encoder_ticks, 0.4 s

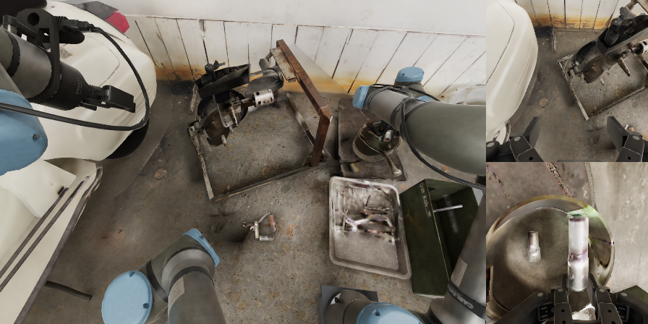R joints -96 -140 -74 -65 76 11, 692 -548 148, -15 -24 -96, -25 -93 27, 28. L joints -46 -53 -110 -85 72 41, 372 340 617, 49 2 -87, 0 -100 -2, 88. Camera 73 0 939, 49 10 -87, 11 -99 -5
958,460,1211,1304,2918,2175,28,1530,1443,800,1078,2868,2511,88

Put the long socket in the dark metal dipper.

958,435,1204,1335,2918,2174,0,1530,1443,800,1078,2868,2511,88
